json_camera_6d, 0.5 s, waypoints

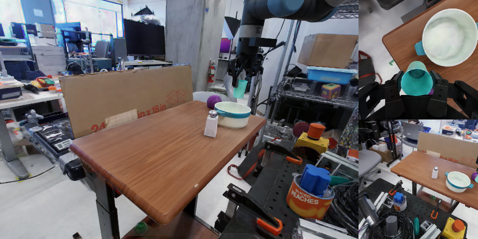R 236 -139 686, -6 92 38, -92 10 -38, 44. Camera 251, 6 -92 -38
{"arm": {"position": [0.236, -0.139, 0.686], "rotation": [0.386, 0.369, -0.845, -0.921, 0.099, -0.377], "gripper": 0.044}}

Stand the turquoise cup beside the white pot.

{"arm": {"position": [0.239, -0.105, 0.711], "rotation": [0.372, 0.371, -0.851, -0.927, 0.093, -0.364], "gripper": 0.004}}
